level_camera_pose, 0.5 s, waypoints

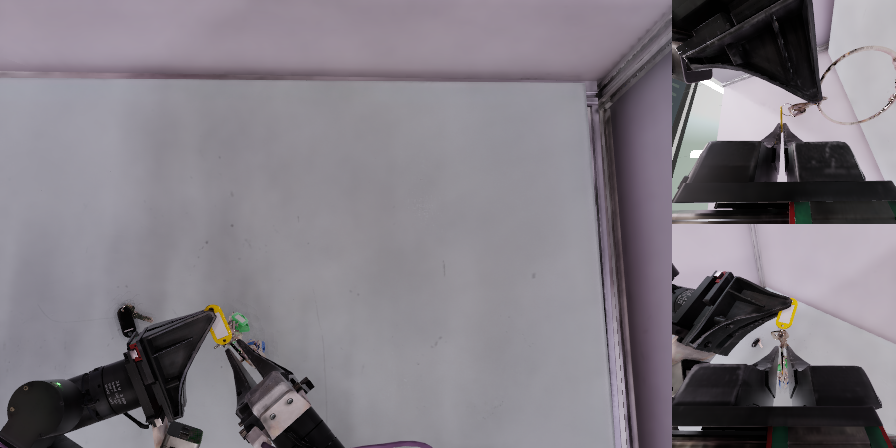R -113 794 8, -65 2 76, 76 0 65, 13. L -144 752 39, 94 0 34, -11 95 31, 2. Camera 1016, 0 98 20, 100 0 0
R472699252435502576576500565013 L464688260594500534489595531002

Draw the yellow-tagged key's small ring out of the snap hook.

R472698252434502575575500566012 L464688260594500534489594531000
